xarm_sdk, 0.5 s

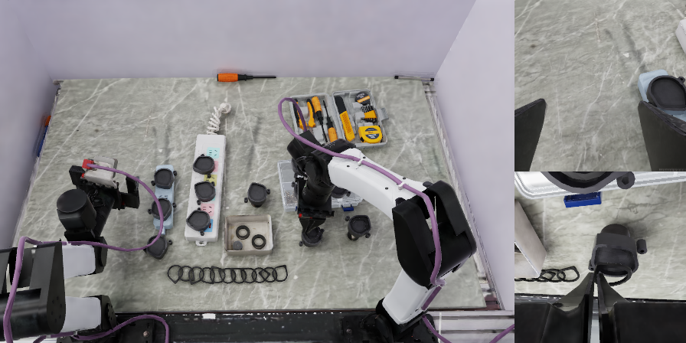R 228 -136 72, 1 9 -100, -8 -99 -9, 4. L 345 311 106, 98 -13 -17, -15 -98 -10, 88. Camera -160 -4 976, 51 -2 -86, -1 -100 1
right.set_servo_cartesian([228.1, -136.1, 71.6, -174.9, -0.4, -4.7])
right.set_gripper_position(35)
left.set_servo_cartesian([344.9, 310.5, 106.4, -148.8, -78.5, -39.4])
left.set_gripper_position(850)

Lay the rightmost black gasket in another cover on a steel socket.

right.set_servo_cartesian([226.5, -137.2, 63.2, -175.8, 1.4, -4.7])
right.set_gripper_position(0)
left.set_servo_cartesian([344.9, 310.5, 106.5, -148.5, -78.5, -39.7])
